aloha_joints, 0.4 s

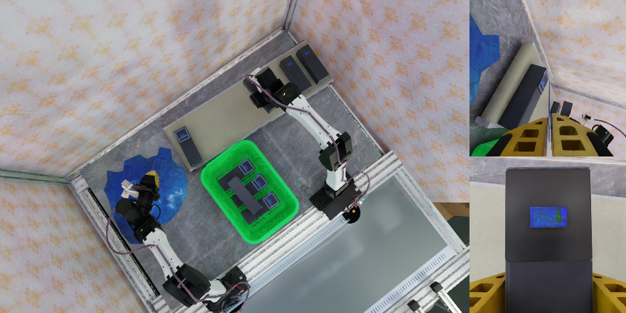R joints -1 115 108 -58 2 1, 482 -319 164, 41 -4 -91, -5 -100 3, 55. L joints 6 112 77 2 50 -72, 514 201 171, 58 -73 -36, 33 -19 92, 1. Camera 241 35 1424, 10 -9 -99, -66 -75 0
[0.106, 1.954, 1.350, 0.042, 0.866, -1.260, 0.01, -0.010, 2.002, 1.882, -1.014, 0.043, 0.009, 0.59]

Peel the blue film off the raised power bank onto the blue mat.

[0.203, 1.856, 1.279, -0.050, 0.758, -1.174, 0.00, -0.133, 1.985, 1.882, -1.007, -0.010, -0.053, 0.14]
